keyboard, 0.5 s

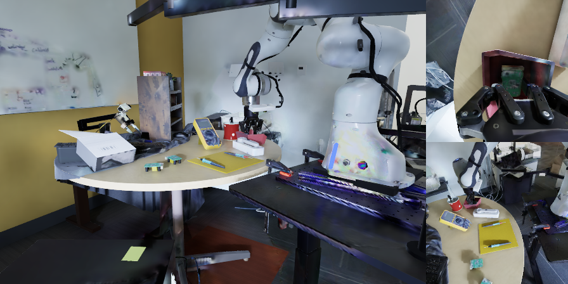R 199 275 1368, 3 100 1, -89 3 -45, 43. Camera 304, 0 21 98, 100 1 0

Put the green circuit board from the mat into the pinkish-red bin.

> x40
